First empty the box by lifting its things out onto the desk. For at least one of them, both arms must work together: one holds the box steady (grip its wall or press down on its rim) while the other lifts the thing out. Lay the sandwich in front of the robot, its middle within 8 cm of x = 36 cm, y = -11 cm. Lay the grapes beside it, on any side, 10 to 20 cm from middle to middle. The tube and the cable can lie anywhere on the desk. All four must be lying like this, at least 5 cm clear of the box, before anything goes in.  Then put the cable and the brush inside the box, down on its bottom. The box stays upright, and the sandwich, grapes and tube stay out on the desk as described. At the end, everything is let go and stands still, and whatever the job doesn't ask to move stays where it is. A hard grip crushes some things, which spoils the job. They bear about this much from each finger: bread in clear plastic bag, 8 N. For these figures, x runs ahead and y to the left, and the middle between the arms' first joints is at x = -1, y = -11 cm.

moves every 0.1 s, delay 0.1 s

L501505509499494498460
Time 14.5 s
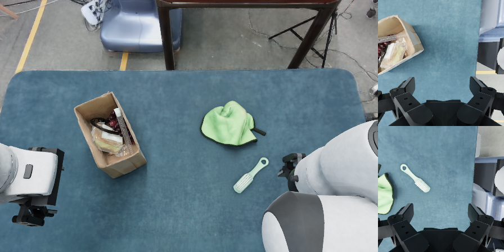C567 R554647268498600497497497400085e553560151 L428643271502600501502501400085e428560152

L501510518499489496460
L503521538497477491460
L504531556495467487460
L503540572490459484465
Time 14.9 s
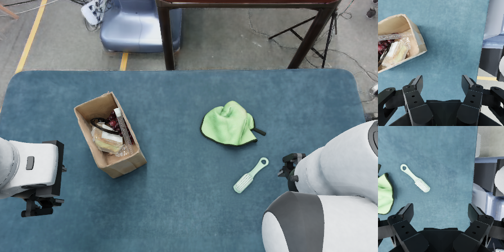C567 R554647268498600497497497400085e553560151 L429645277508600502518501402052e428557160

L502547582487454482474
L502551589483452482485
L502552592481451482494
L502551592479452483500
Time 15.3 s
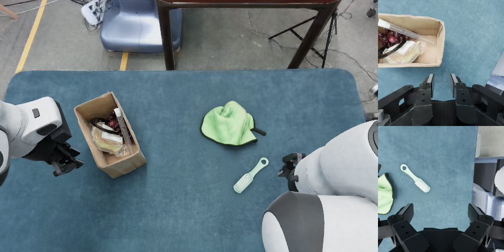C567 R554647268498600497497497400085e553560151 L431657298527596498559482421026e427553188

L503550591478454484500
L502544582480460486500
L503538572481466487500
L502527554484475490500
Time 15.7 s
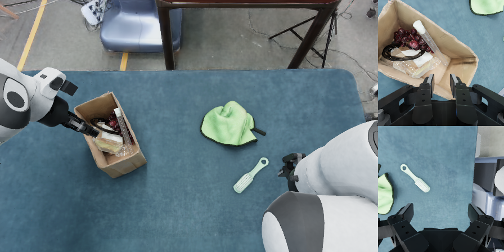C567 R554647268498600497497497400085e553560151 L432669318540592496580463453026e425556214

L502518540487481492500
L501509525491488494500
L501502514495493496500
L501499507497496497500
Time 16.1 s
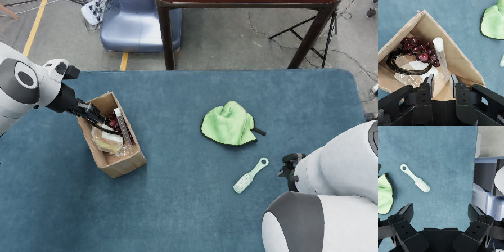C567 R554647268498600497497497400085e553560151 L432675329546588494584454473026e423563229

L501498503497498497500
L502498501498498497500
L501500501498499498500
hold
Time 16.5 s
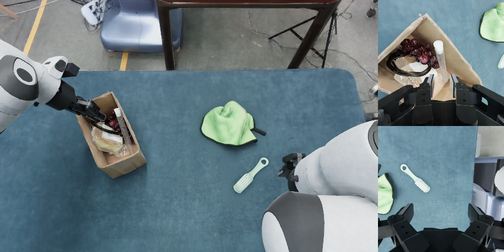C567 R554647268498600497497497400085e553560151 L432674330548588493584452475026e423564230

hold
hold
hold
hold
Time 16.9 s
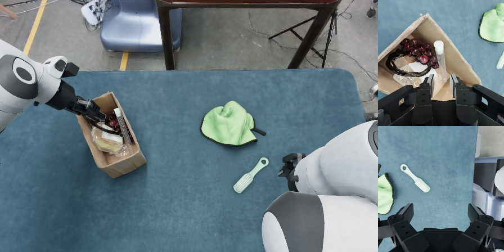C567 R554647268498600497497497400085e553560151 L432675330548587492584451476026e423564231

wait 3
L505507497
L510515496
L519531494500499500500
L526544492
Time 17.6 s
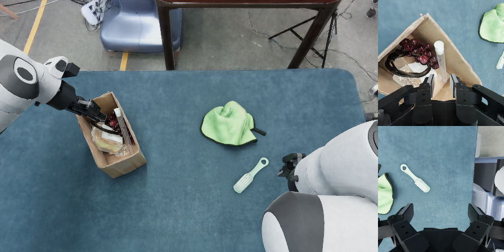C567 R554647268498600497497497400085e553560151 L433677330549587492584450476026e423565232

L528549493
L526548494
L520539496
L515530498503501501500
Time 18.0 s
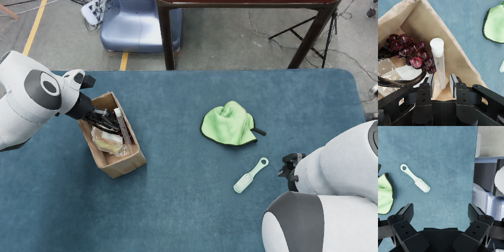C567 R554647268498600497497497400085e553560151 L441690328550586491584449479026e424567236

L511523498503501501500
L509519499504502502500
L506513499504502502500
L505509499504502502500
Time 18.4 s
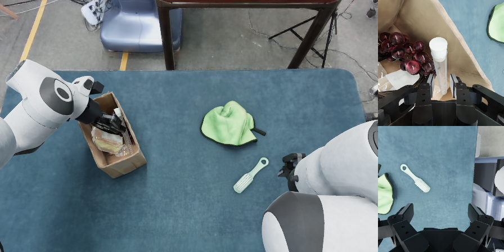C567 R554647268498600497497497400085e553560151 L443695328550586490584449479026e425569239

L503506499504502502500
L503505499504501502500
L502505499504501502500
L503504499504501501500
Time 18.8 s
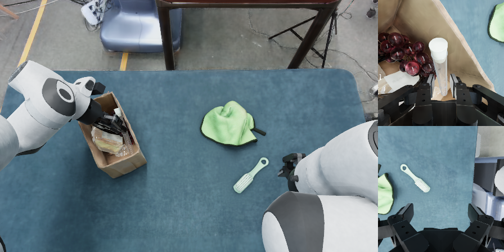C567 R554647268498600497497497400085e553560151 L444696328550586491584450479026e425570239

L503503498503501501500
L502502498
L502501498
L502500498
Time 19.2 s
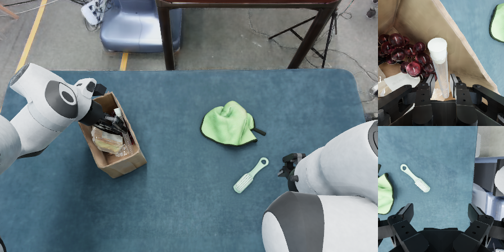C567 R554647268498600497497497400085e553560151 L444697328549587493584451477026e426569239

L502499498
L501499498
L501499499
hold
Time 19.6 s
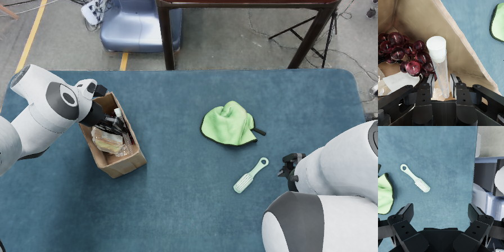C567 R554647268498600497497497400085e553560151 L444697327549587493584451476026e426569238

hold
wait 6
L500499500500500500474
L500499500500500500474
L500499500500500500478
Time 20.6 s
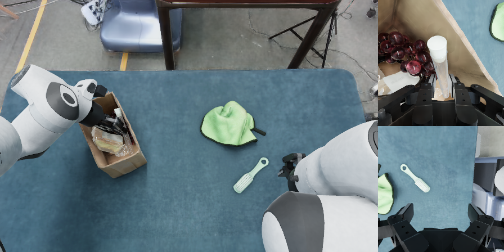C567 R554647268498600497497497400085e553560151 L444697327549587493584451476019e426569238

L500499500499500500481
L500499500499500500481
L500499500499500500481
hold
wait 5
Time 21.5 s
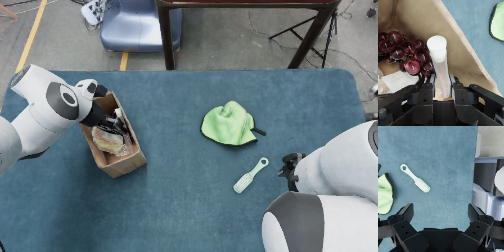C567 R554647268498600497497497400085e553560151 L445697327549587493584451476019e426569238

L494490502
L488481503
L481469504
L474460504
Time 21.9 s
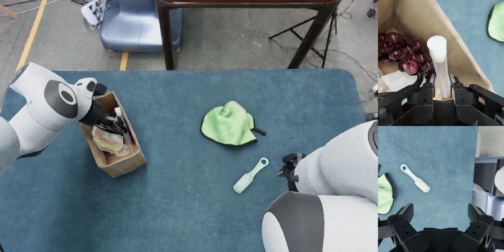C567 R554647268498600497497497400085e553560151 L444693328550586492583450477019e425568237

L471449503493500499490
L470441503486500496490
L469433505478500494490
L468429509473500493490
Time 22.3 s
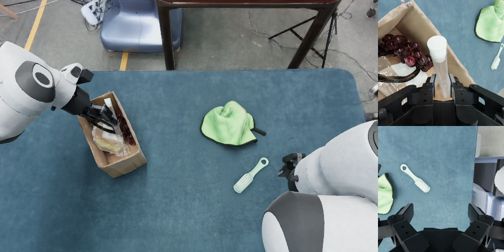C567 R554647268498600497497497400085e553560151 L439675328554582483580443482019e423567235

L469441509472501494490
L470457509473501494490
L470484500477499500490
L469503490480497505490
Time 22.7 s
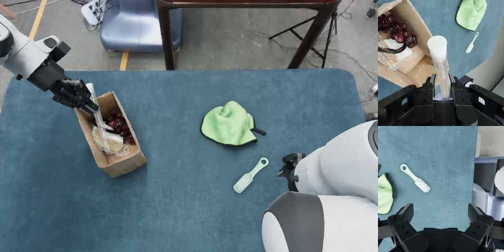C567 R554647268498600497497497400085e553560151 L433654327560571463576435499019e419571239

L466524472482495511490
L463535455482493515490
L462549443482491518490
L463558435482490520490
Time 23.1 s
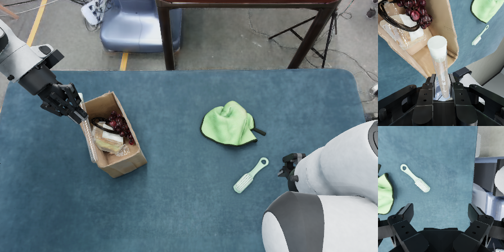C567 R554647268498600497497497400085e553560151 L425660320555570454582444513019e417573242

L466566434483489522490
L469570434484489523490
L470572435485489524490
L471572436486490524490
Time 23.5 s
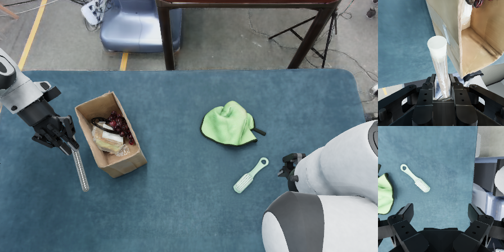C567 R554647268498600497497497400085e553560151 L415678302547570445588465531019e417572241

L472567440487491523490
L473562445489492522490
L477554458492494518490
L481547469494496514490
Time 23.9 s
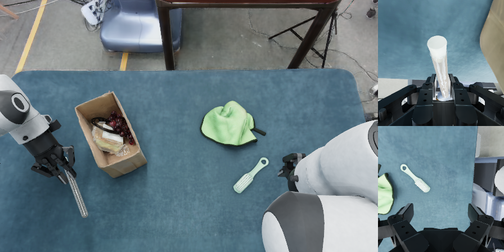C567 R554647268498600497497497400085e553560151 L408696285538570439589489543019e418573242

L486544481497498510490
L489544490499500507490
L491539495500501505490
L493535497500501504490
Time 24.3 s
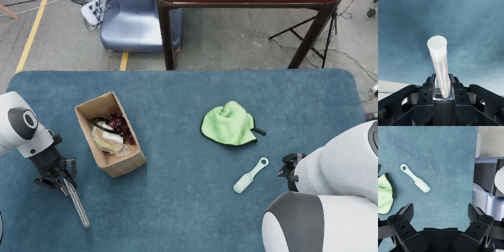C567 R554647268498600497497497400085e553560151 L405708279535570438588498547019e418576245

L494525499
L494518501
L495512502
L495509503
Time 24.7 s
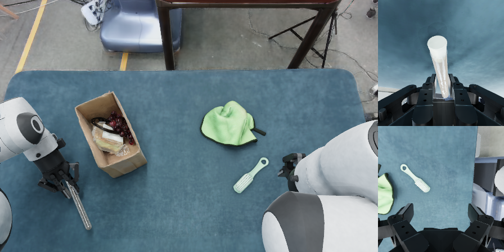C567 R554647268498600497497497400085e553560151 L405712278534570437588500547019e418578247

L495509503
L495509503
L496508502
L497507500
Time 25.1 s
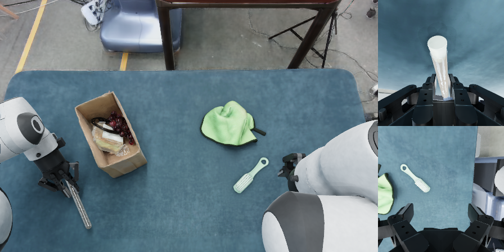C567 R554647268498600497497497400085e553560151 L404714279533571438588500547019e418578248

L498504500
L498502500
hold
hold
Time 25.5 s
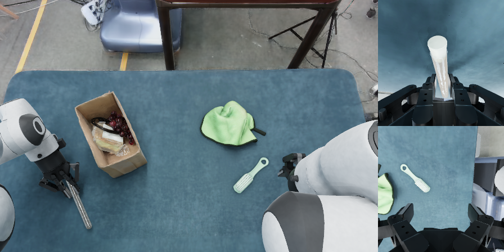C567 R554647268498600497497497400085e553560151 L404715279532571438589501547019e418579248

hold
hold
hold
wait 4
L500499499500501499514
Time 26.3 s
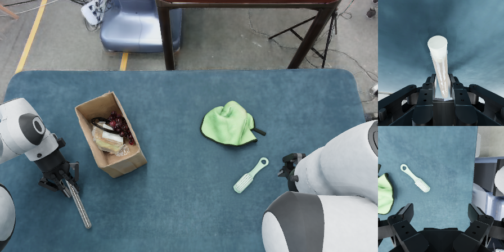C567 R554647268498600497497497400085e553560151 L403715279532571438589501547019e419579248

L500499499500501499513
L500499499500501499513
L500499499500501499505
hold
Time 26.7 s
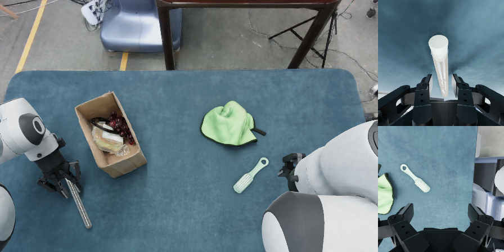C567 R554647268498600497497497400085e553560151 L403715279532571438589501547032e419579248

hold
hold
hold
hold
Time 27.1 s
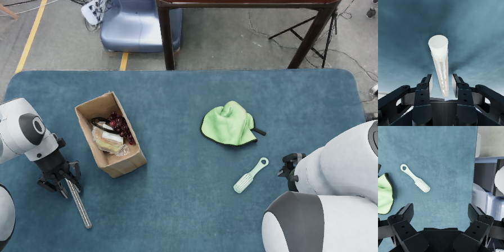C567 R554647268498600497497497400085e553560151 L403715279532571438589500546032e419579248

hold
hold
L497491505
L494483511
L493468522502499503500
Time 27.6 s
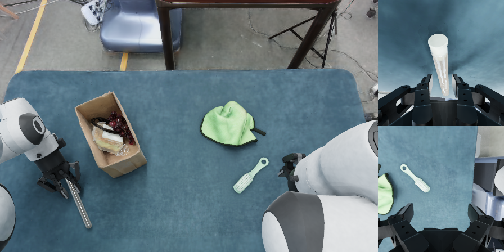C567 R554647268498600497497497400085e553560151 L403714280532571437589500545032e419578248

L493455531504498507500
L502441540511497517500
L512431545516495526500
L523425547522494532500
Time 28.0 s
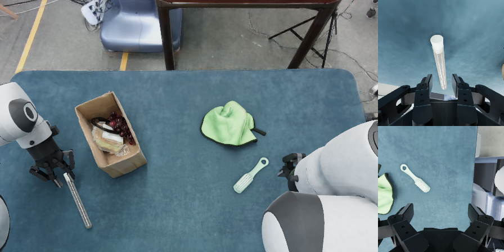C567 R554647268498600497497497400085e553560151 L401701290524578442588507546032e421573242

L529424547525493534500
L531426542528492534500
L529429539529491533500
L525443537528491530500
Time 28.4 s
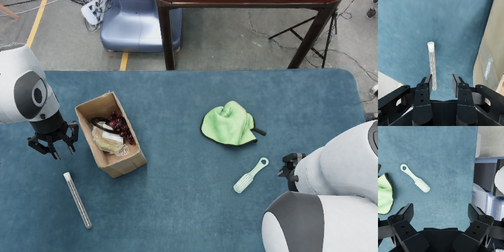C567 R554647268498600497497497400085e553560151 L408680305498592460582524552032e428563228

L523455536527491527500
L523481539527491524500
L525502543527492523500
L526521542525493521500
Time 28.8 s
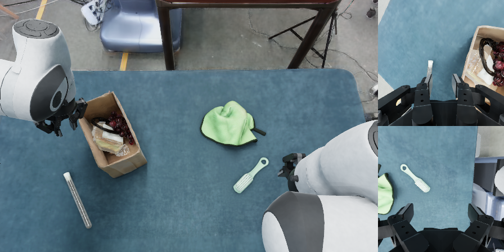C567 R554647268498600497497497400085e553560151 L414665318472595485570531564032e431557218

L526532541523494519500
L521532534518495514500
L516528528514495509500
L509519519510496504500
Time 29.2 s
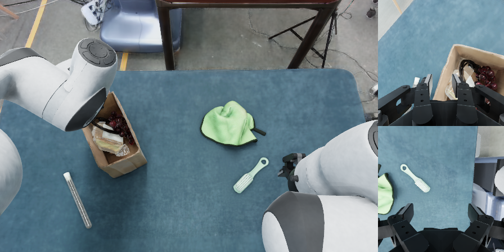C567 R554647268498600497497497400085e553560151 L422672328452588503561531573032e436560222

L504509514507497501500
L502502511505498500500
L502500509505498499500
L502501508504498499500
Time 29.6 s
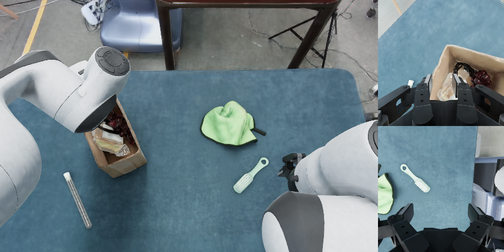C567 R554647268498600497497497400085e553560151 L422674330451587505560530574032e438561225

L502502506504498499500
L501502505503498499500
L501503504
L500503502
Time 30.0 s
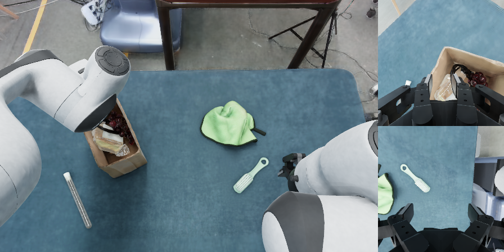C567 R554647268498600497497497400085e553560151 L423674332451587507559527576032e438561225

L499502501
hold
hold
hold
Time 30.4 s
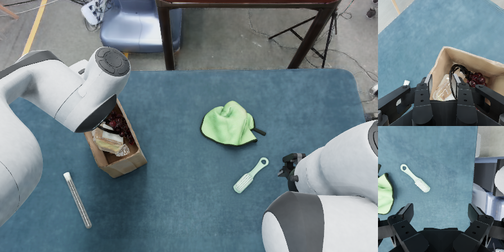C567 R554647268498600497497497400085e553560151 L423675332451587507558527577032e438561225

hold
hold
L501511502500501500490
L501523505499502500490
L499540506499502500493
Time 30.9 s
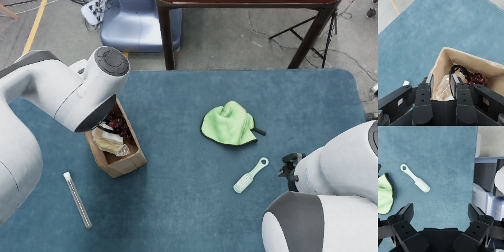C567 R554647268498600497497497400085e553560151 L423676333451587507559527576022e438562227

L497552506
L496550506
L495543505
L496531505
